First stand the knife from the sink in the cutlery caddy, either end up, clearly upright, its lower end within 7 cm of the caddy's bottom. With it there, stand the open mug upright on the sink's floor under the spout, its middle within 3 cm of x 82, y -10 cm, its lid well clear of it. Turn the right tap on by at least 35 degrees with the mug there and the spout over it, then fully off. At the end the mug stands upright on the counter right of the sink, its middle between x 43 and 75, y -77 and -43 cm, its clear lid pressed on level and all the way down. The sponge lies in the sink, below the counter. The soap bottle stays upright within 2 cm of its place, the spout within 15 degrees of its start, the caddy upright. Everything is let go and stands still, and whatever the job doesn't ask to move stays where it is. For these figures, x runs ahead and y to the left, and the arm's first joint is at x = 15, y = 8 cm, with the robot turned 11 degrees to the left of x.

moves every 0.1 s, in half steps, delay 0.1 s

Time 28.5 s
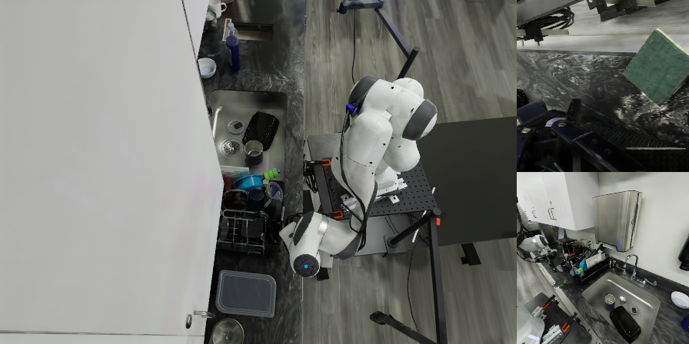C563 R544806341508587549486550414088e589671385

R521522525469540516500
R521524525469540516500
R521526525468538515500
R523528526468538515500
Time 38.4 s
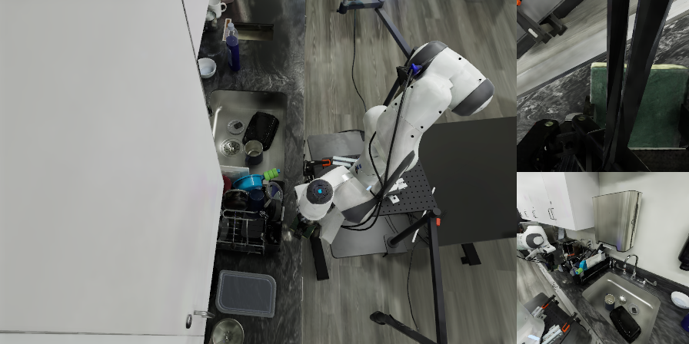C563 R545789343500600504449504414067e628663402

R493376589500484500490
R493408596500486500490
R488434598502490501490
R487452600503490502490
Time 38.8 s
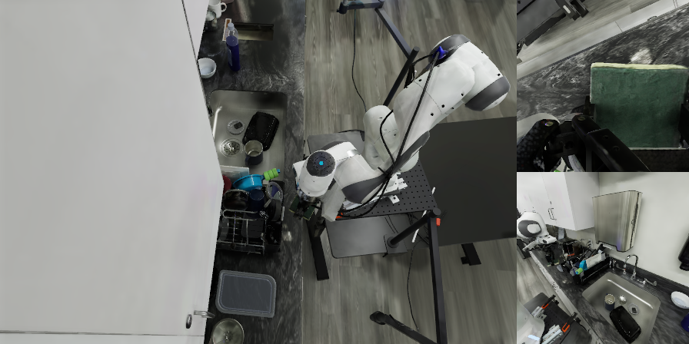C563 R543772356499600504453504412067e642666409

R493472573504492501490
R494480575504492501490
R492484581504494501490
R489482594505494504490
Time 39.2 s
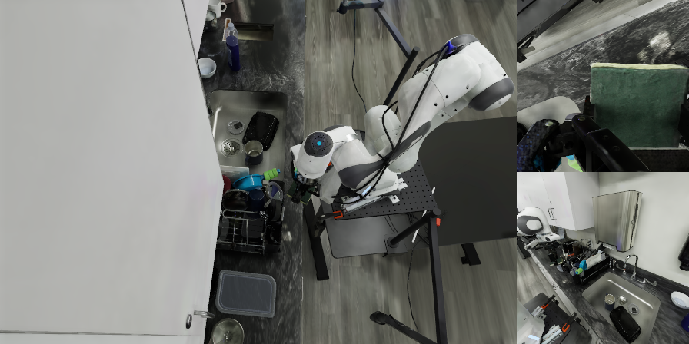C563 R541768367499600506453504412067e648668411

R490484577503494502490
R489488578503494502490
R488490583505494504490
R485494593505494504490
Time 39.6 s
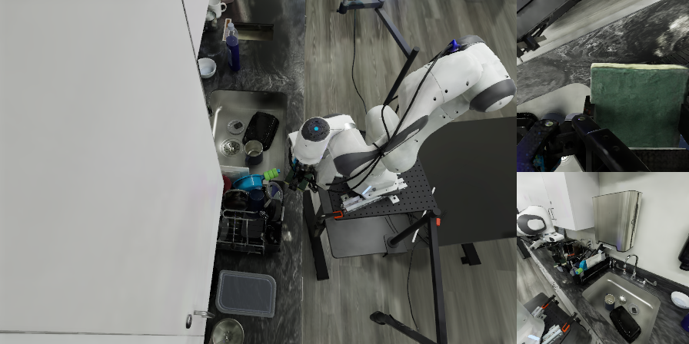C563 R539767379498600507453505412067e651670411

R489494575505494504490
R486498576505494504490
R481504579505494507490
R475508590505494507490
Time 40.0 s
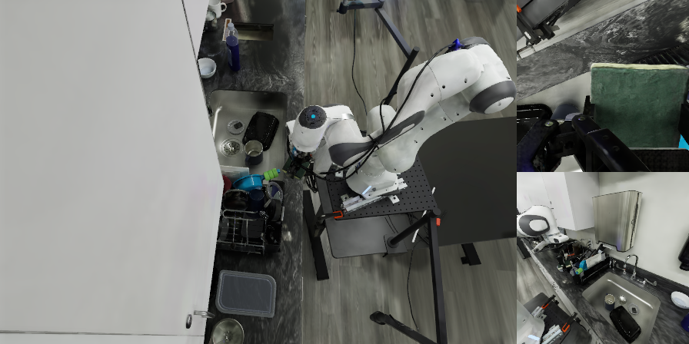C563 R538767391498600509452507412067e653671411

R475508570504494508490
R472514570504494508490
R466520572505492509490
R462528583505492509490
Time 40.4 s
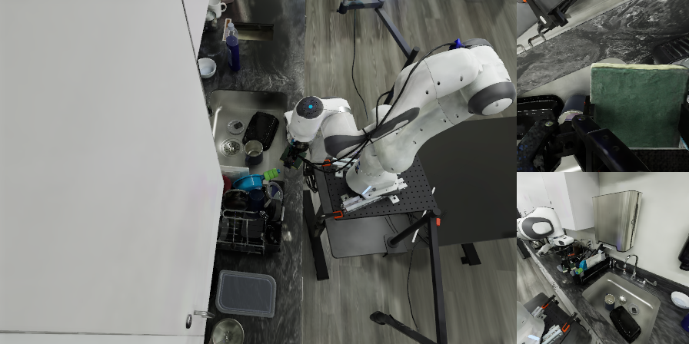C563 R535769402496599511452507413067e653671410

R468524566505492507490
R463532565505492507490
R459538567507492508490
R455546576508492509490
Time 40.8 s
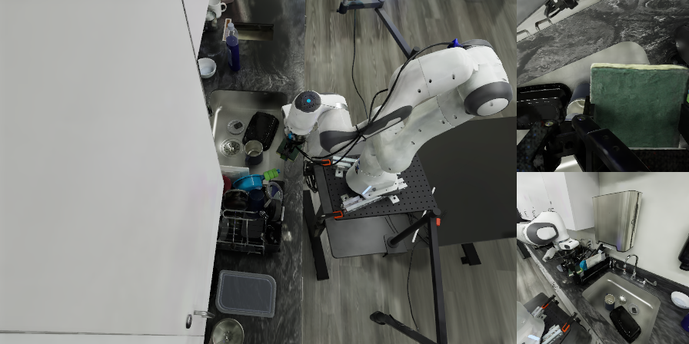C563 R531774413492599513452508413067e649669408

R463538560505492507490
R461544559505492507490
R456550559507492508490
R452558567508492509490
